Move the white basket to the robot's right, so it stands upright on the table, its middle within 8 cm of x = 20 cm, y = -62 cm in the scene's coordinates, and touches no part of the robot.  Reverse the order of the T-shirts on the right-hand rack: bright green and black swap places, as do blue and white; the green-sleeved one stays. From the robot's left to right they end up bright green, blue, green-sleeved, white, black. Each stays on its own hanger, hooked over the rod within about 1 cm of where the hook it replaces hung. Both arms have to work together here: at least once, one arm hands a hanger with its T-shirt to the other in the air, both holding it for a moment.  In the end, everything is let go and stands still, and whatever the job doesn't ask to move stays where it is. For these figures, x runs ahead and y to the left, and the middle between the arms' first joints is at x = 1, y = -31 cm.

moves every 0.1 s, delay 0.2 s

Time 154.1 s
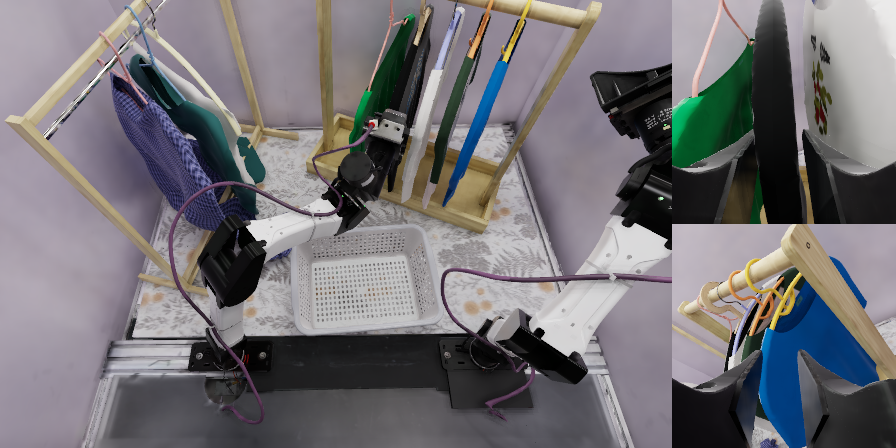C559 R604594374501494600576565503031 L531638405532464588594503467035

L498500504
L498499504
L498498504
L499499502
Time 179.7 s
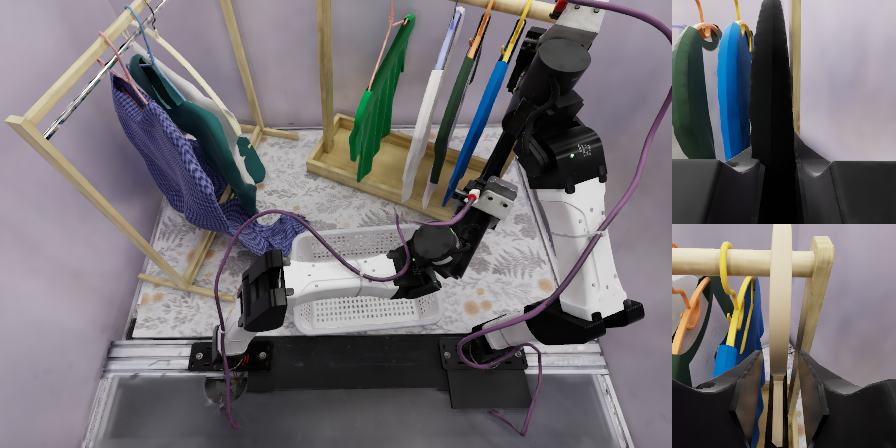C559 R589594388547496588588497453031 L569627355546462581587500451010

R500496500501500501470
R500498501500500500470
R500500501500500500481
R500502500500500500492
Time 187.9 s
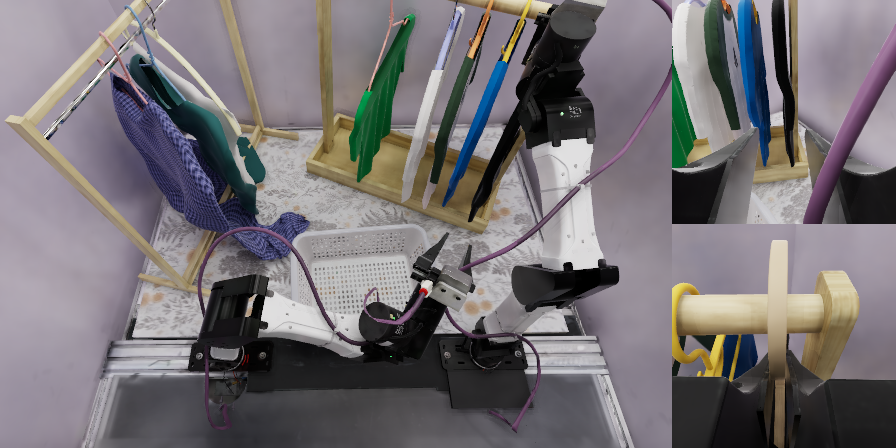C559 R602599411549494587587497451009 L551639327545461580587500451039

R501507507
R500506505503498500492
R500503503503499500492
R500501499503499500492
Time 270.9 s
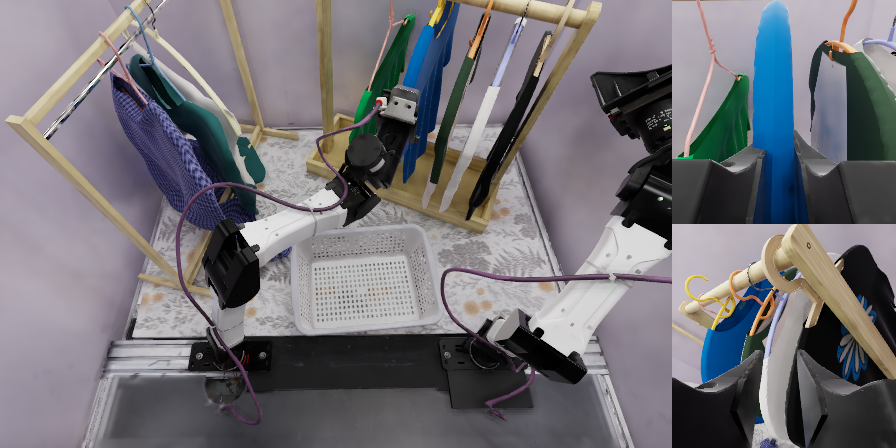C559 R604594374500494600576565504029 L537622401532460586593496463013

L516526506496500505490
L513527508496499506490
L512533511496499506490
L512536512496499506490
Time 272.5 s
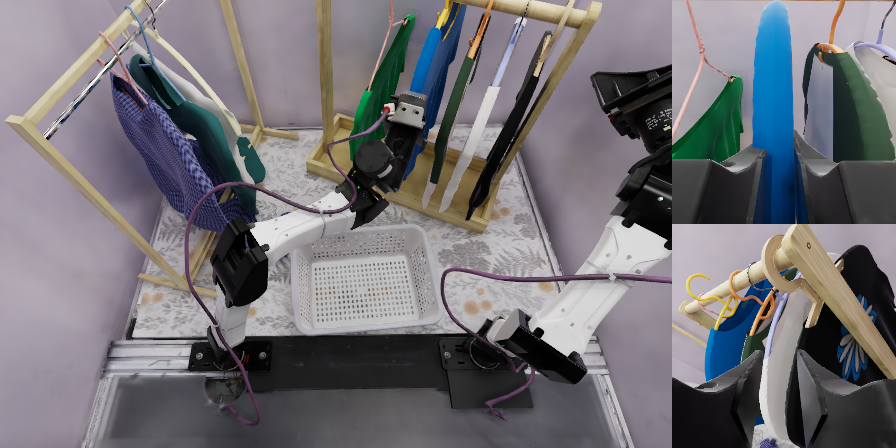C559 R604594374500494600576565504029 L541624400532459585593495463013

L502513505498500503490
L498501501
L498502501
L498502501
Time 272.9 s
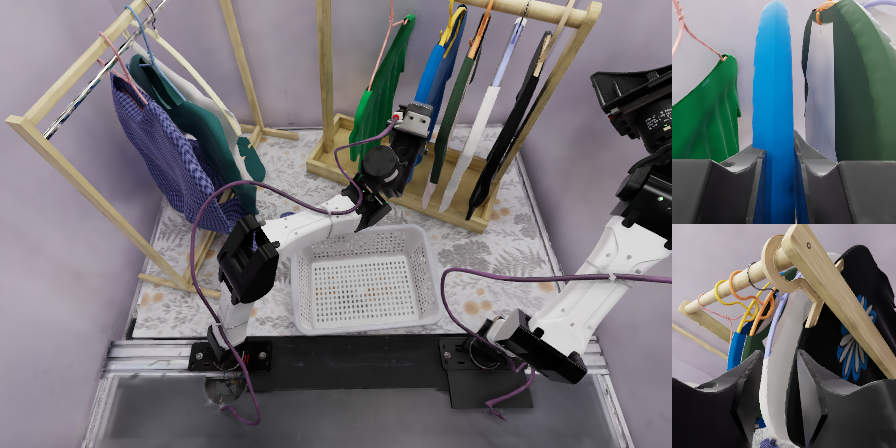C559 R604594374500494600576565504029 L543632402534462586593498463013

L499502500
L499502500
hold
hold
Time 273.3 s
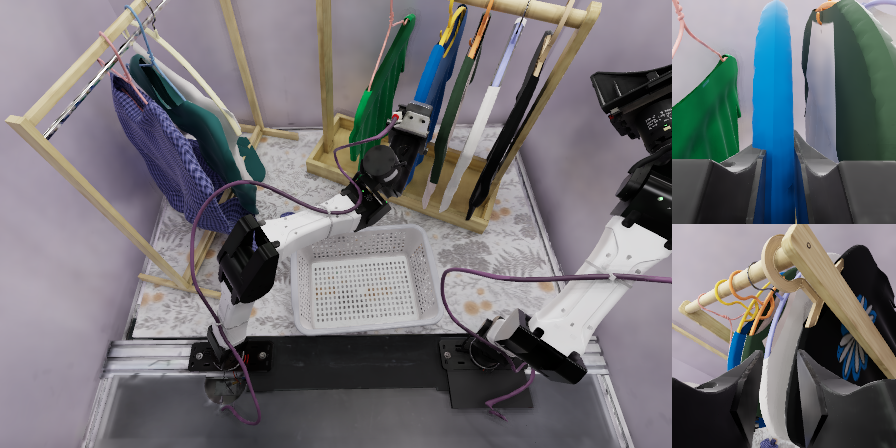C559 R604594374500494600576565504029 L543632402534462586593498462013

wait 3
L499501500499499501523
L499501500499499501523
L499501500499499501522
L499497500
L498493499
L498492499502500497500
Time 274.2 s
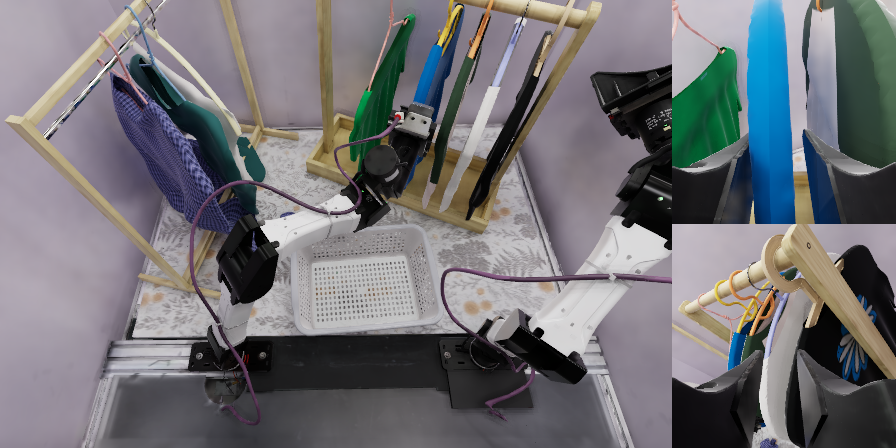C559 R604594374500494600576565504029 L543634403535466587593500463036

L499492498502500497500
L494496491502499498500
L490500485501498498500
L485506473
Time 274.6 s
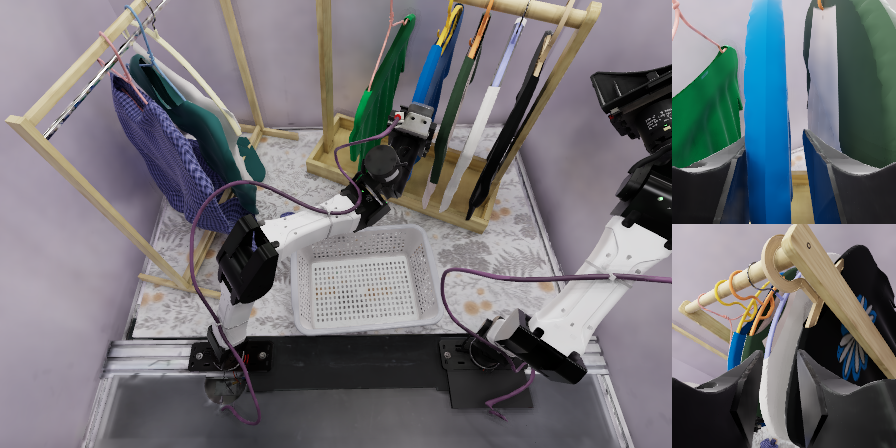C559 R604594374500494600576565504029 L543634403534466587593500463036

L483506462
L487502466503499498500
L488501463503500497500
L487503464503499498500
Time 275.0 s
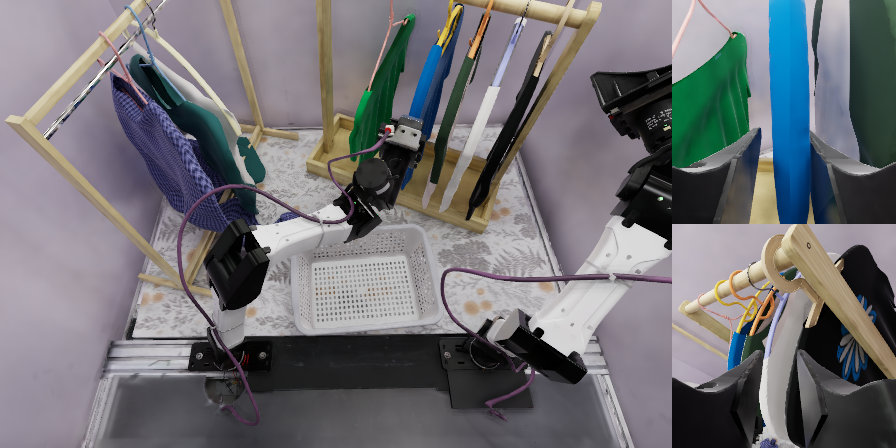C559 R604594374500494600576565504029 L537639397533468589594500466036

L487509468
L487508465502500499505
L488507462503501498505
L489508466503502498500
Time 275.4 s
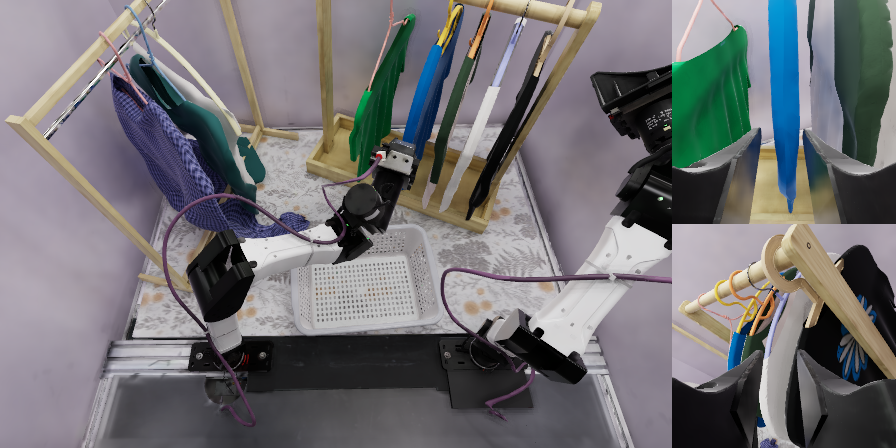C559 R604594374500494600576565504029 L534641386533467588594500465036

L482507477503504497500
L474507488504505496500
L466508503503504497500
L465504514503504496500
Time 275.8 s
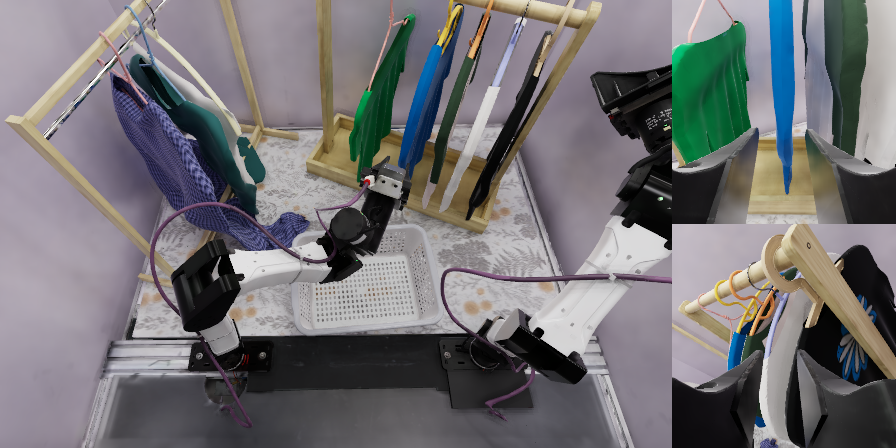C559 R604594374500494600576565504029 L527646376534465587593500463040

L471501519503504496500
L477504518502504498500
L484507513502505499500
L489508510501505500500
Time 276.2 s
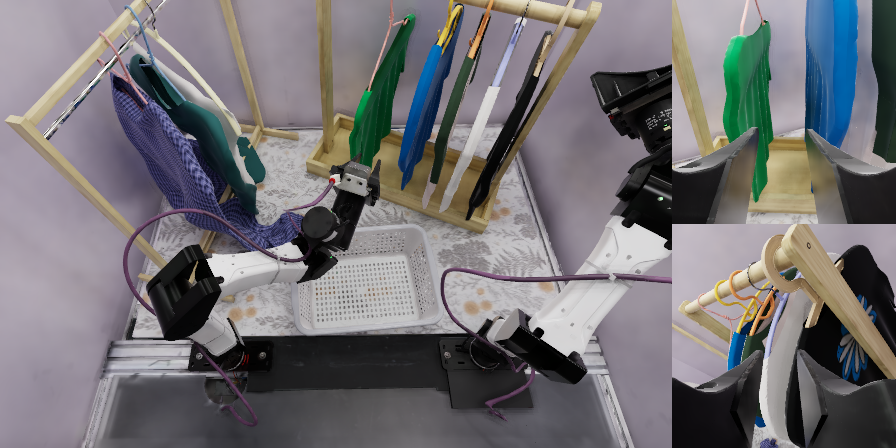C559 R604594374500494600576565504029 L513646383530463588594497466040

L492506508501505500500
L497504505501504500500
L498504503501504500500
L499505502500503500500
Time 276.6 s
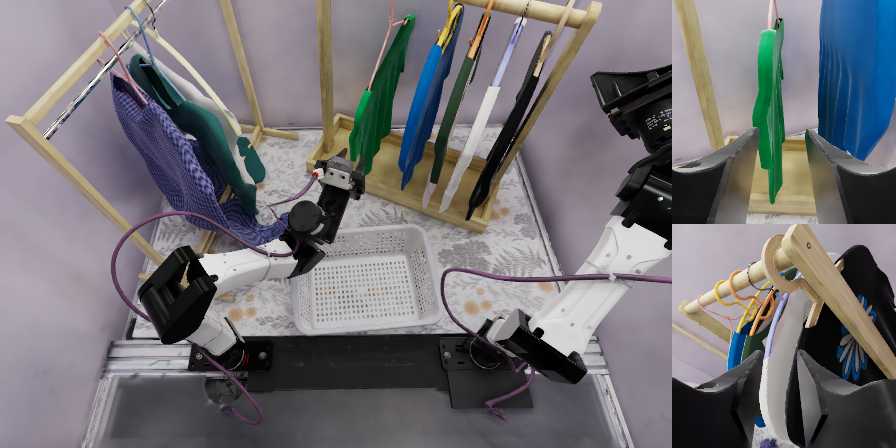C559 R604594374500494600576565504029 L507648386530462588594497466040

L498506503
L498504503
L498504504500502500500
L498505504
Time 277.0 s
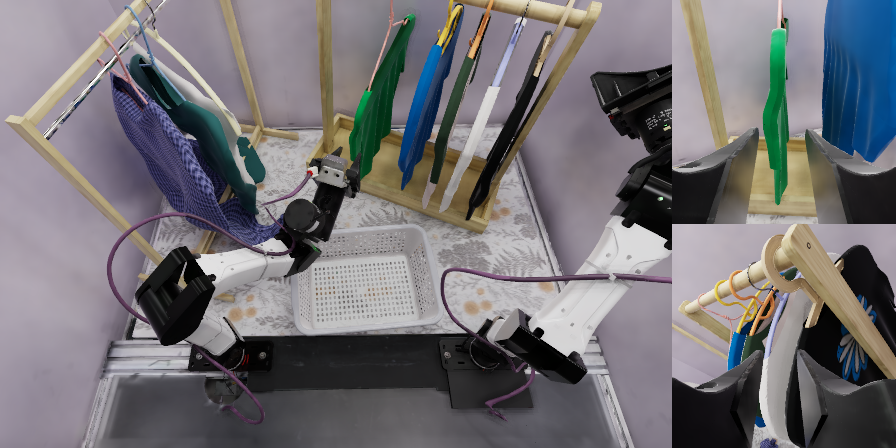C559 R604594374500494600576565504029 L505648388530462588594497467040

L500506503
L502506501
L505505499500503500500
L506504499500503500500
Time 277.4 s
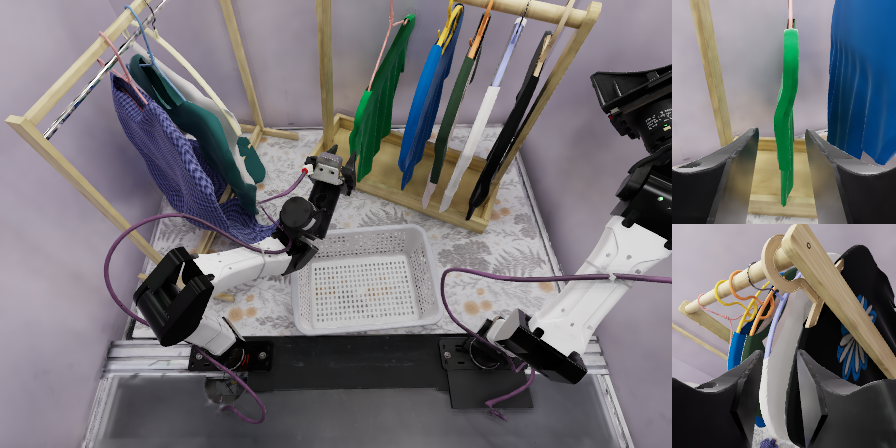C559 R604594374500494600576565504029 L503648389529462588595497468040

L506504499500503500500
L506504499500503500500
L506504499
L505504499
L504504500
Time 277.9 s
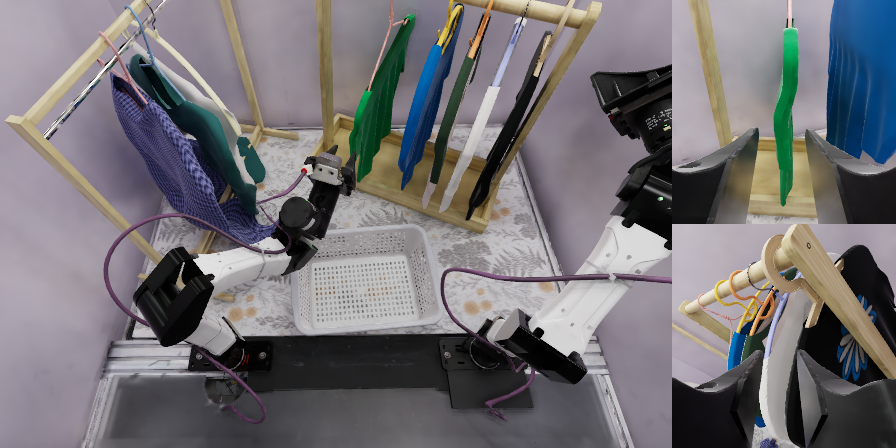C559 R604594374500494600576565504029 L503648389530462588594497467040

L503504500
L503504501
L502504501
L502504501
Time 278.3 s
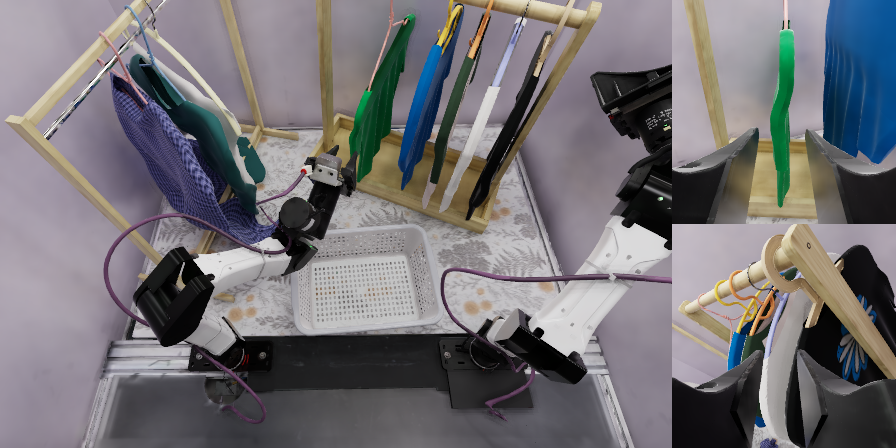C559 R604594374500494600576565504029 L504648389531461587594496465040

L501503501
hold
hold
hold
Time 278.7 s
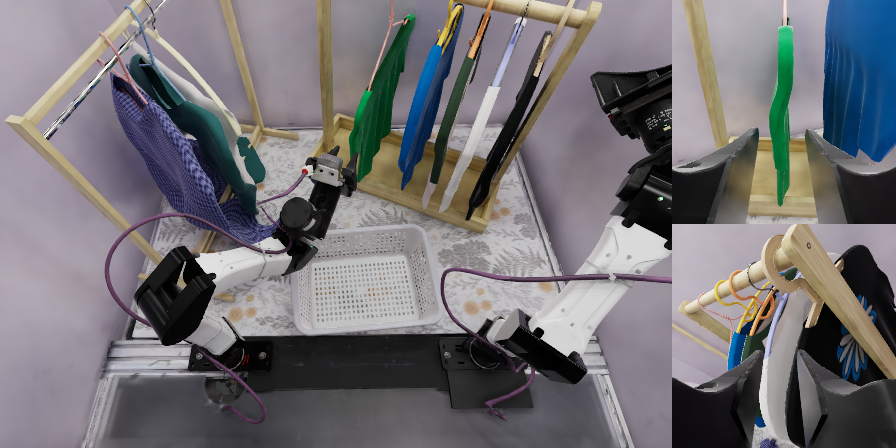C559 R604594374500494600576565504029 L504649389531462587594497465040

L504497506
L508494513500501500500
L512489522
L513480529
L512474532
L512474532
L512476533
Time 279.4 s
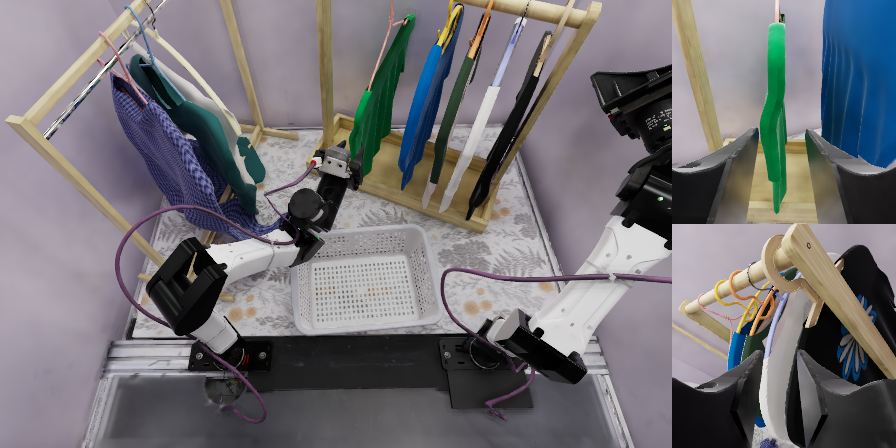C559 R604594374500494600576565504029 L508648396532462587593497465040

L510479533500499501500
L506483527
L504486523
L503487519
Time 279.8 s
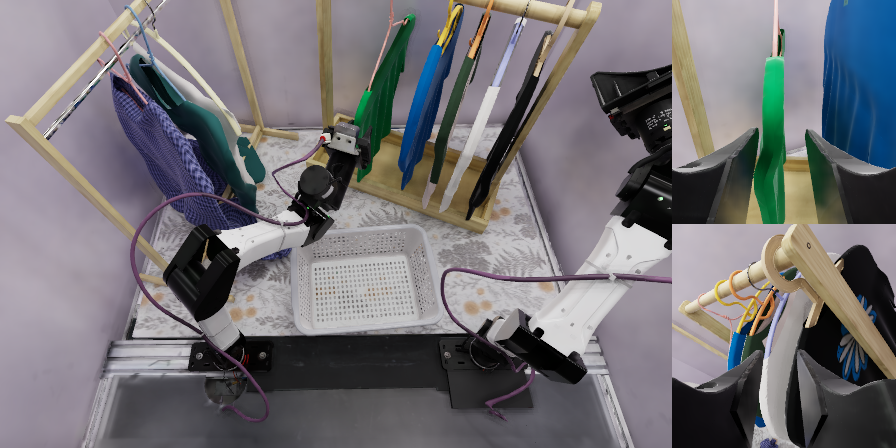C559 R604594374500494600576565504029 L513643405531462587594497465040

L502486516
L501486515500499500494
L500486514500499499494
L500486514500499499495
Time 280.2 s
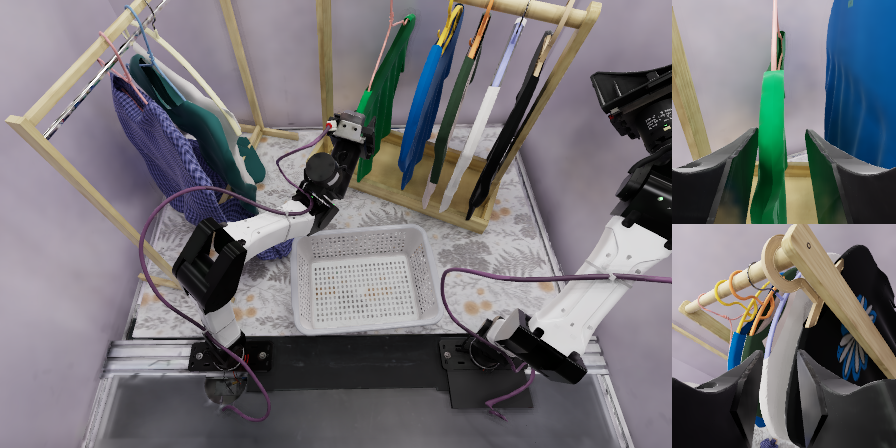C559 R604594374500494600576565504029 L515642409532463587594498465039

L498488511
L498489510
L498488510
L498485512
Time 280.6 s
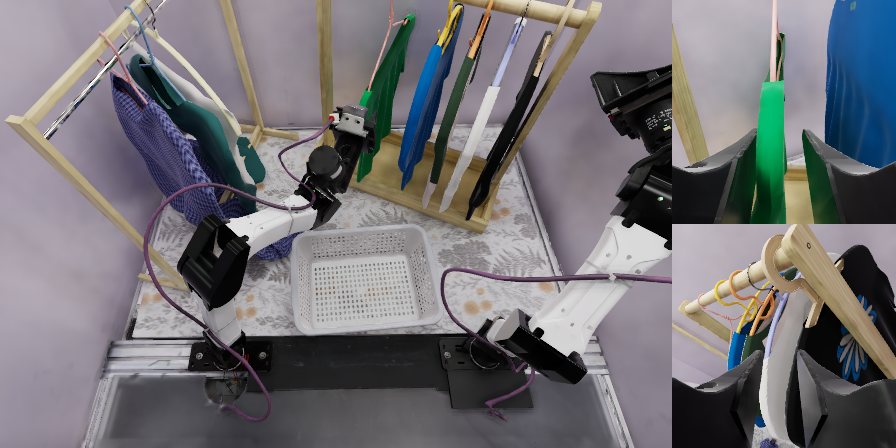C559 R604594374500494600576565504029 L516641412532464587593498465035

L497485512
L496487509
L496489506
L496490504
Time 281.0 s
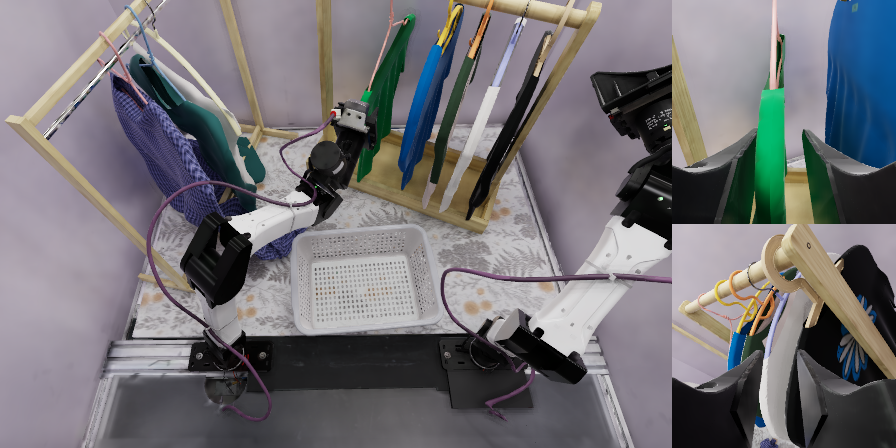C559 R604594374500494600576565504029 L516640414532464587594497465035

L496489504
L496489504
L496490504
L497494503501499499464
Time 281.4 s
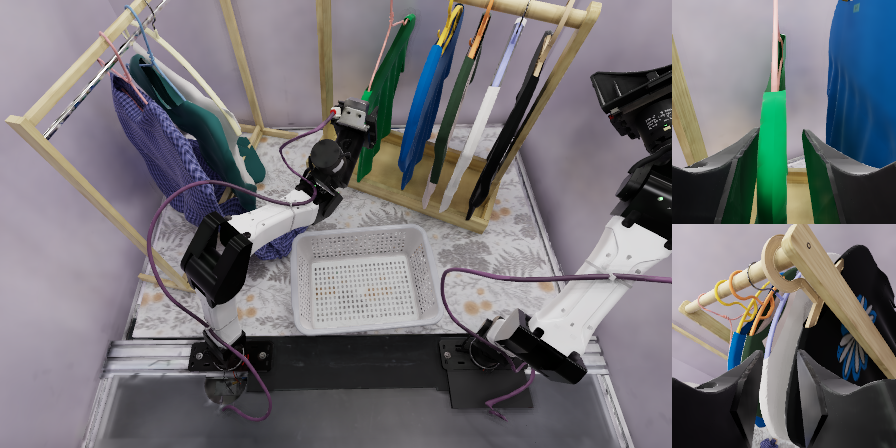C559 R604594374500494600576565504029 L516639415532463587594497465035

L499498501500499500464
L500501501500499500478
L500501500500499501486
L500501500500499500486
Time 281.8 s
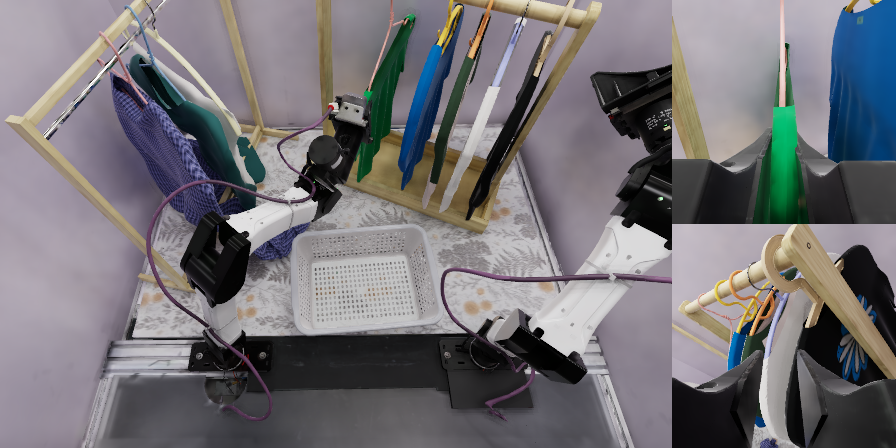C559 R604594374500494600576565504029 L515637415531462587594497465014

L500501500500499500486
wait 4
L500496499
L499491497
L499487496
L498483495
L498484495
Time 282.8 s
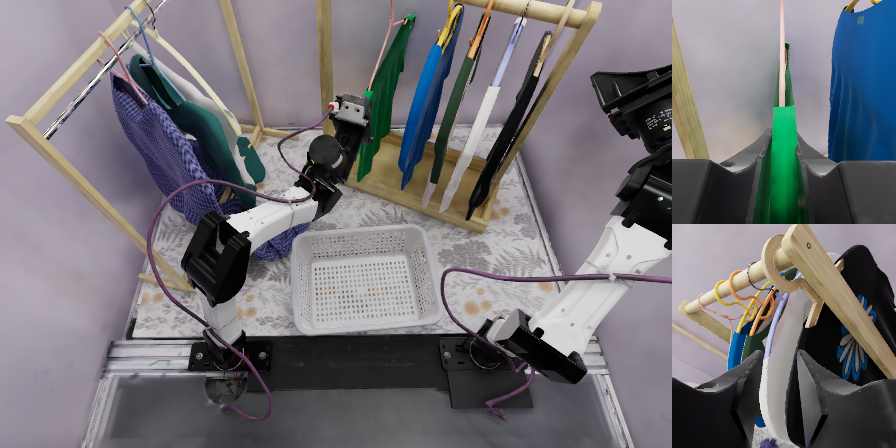C559 R604594374500494600576565504029 L515637416531463588594497466014

L498485495
L497486494
L497485494
L497486494
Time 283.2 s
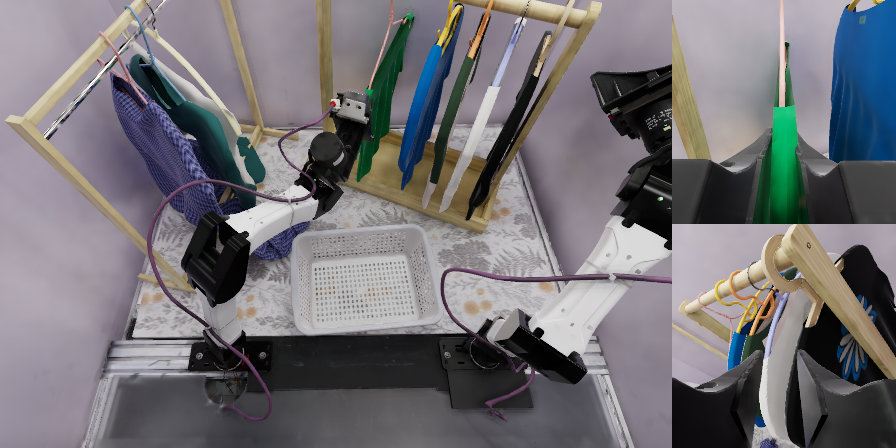C559 R604594374500494600576565504029 L516637416530464588594497466014

L497485494
L497486494
L497486494
L497486495
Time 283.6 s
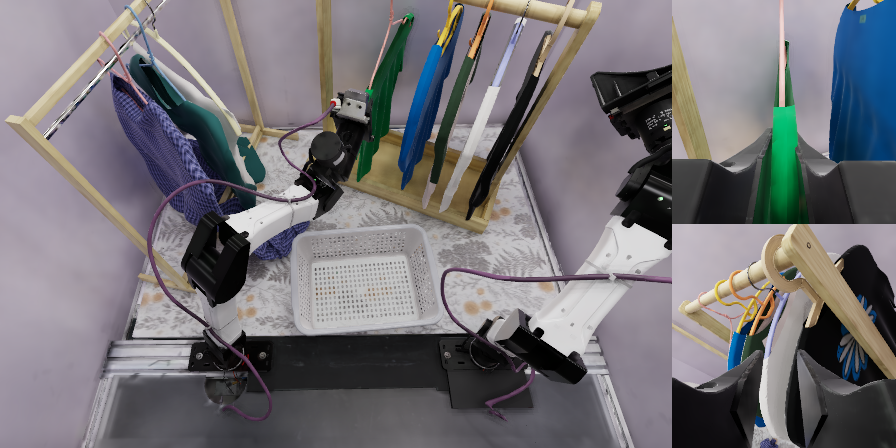C559 R604594374500494600576565504029 L516637416530465589594497467014

L498487495503501498490
L498488496503501498490
L498489496503501498490
L499489497503501498490
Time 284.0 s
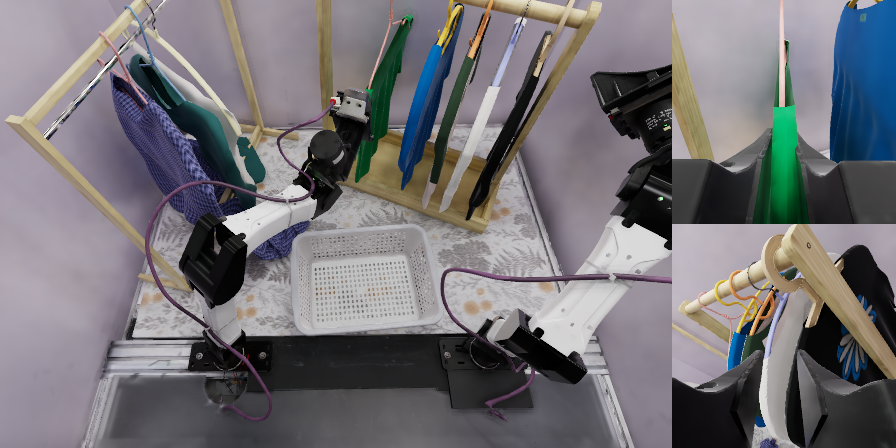C559 R604594374500494600576565504029 L515636415531466589594498467014

L499489497503501498490
L499491498503501498490
L500492498503501498490
L500493498503501498490
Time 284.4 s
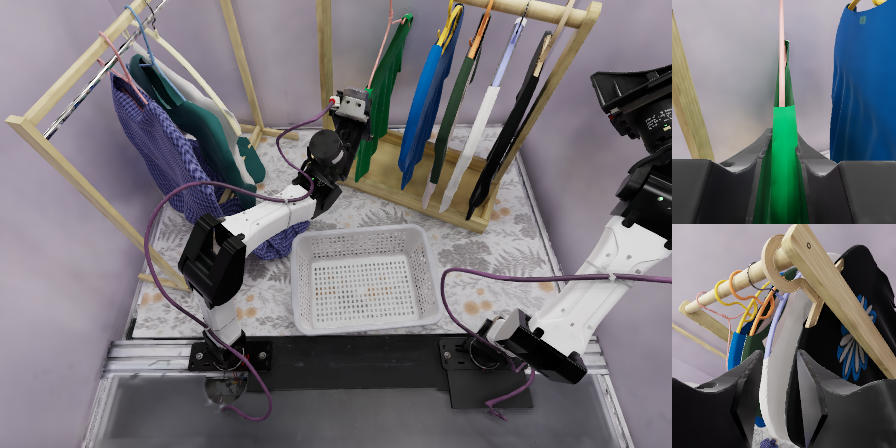C559 R604594374500494600576565504029 L515635415531465589594498467014

L499494499502501498490
L499496499
L499498500
hold
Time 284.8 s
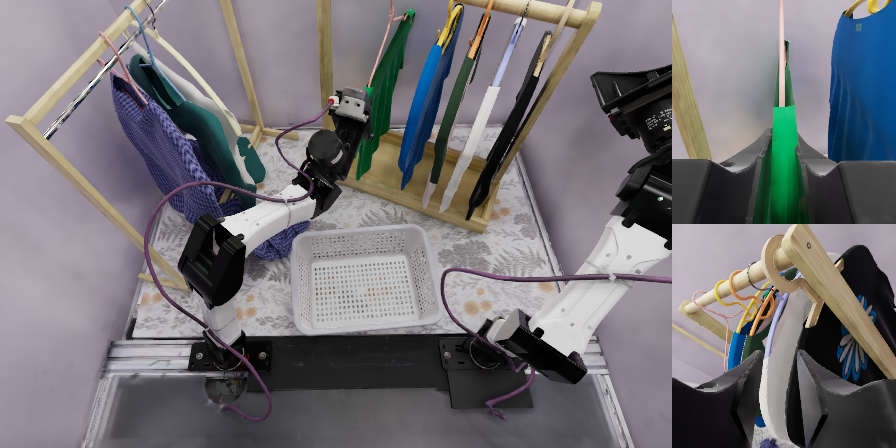C559 R604594374500494600576565504029 L515634415531464588594497466014

hold
hold
hold
hold
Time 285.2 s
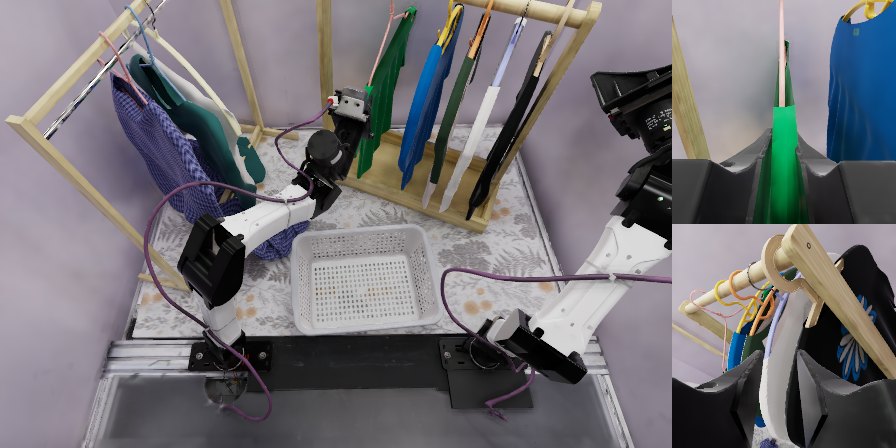C559 R604594374500494600576565504029 L515633415531463587594497466014

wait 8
L507501498
L512501496498499501490
L519501493
L525503490498500501490
L530509489497501502490
L531517492497501504490
L523521498496499505490
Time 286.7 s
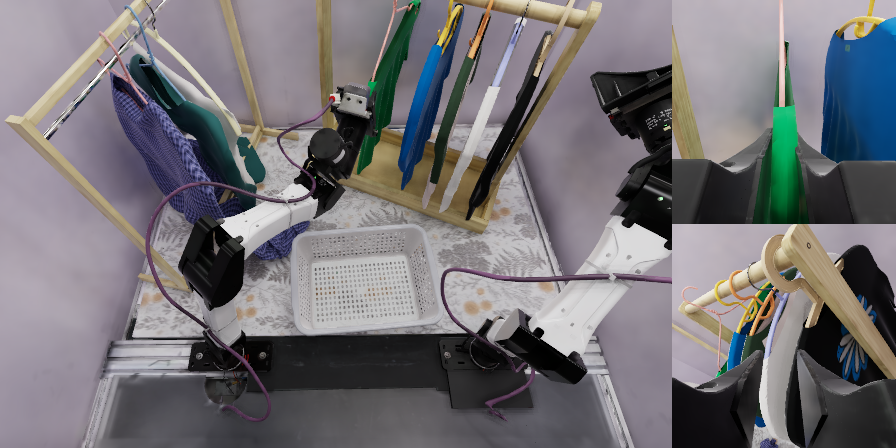C559 R604594374500494600576565504029 L518629412531460586593494464014

L522525502496499505490
L521526504496499506490
L522526503496499506490
L519524503496499506490
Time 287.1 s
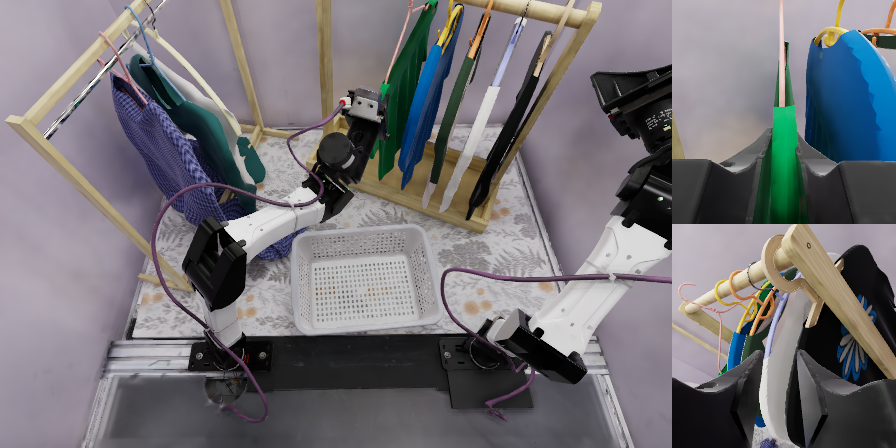C559 R604594374500494600576565504029 L524627408533459585592493462014

L515523504496499506490
L512527507496498506490
L511530508496498506490
L512533509496498506490
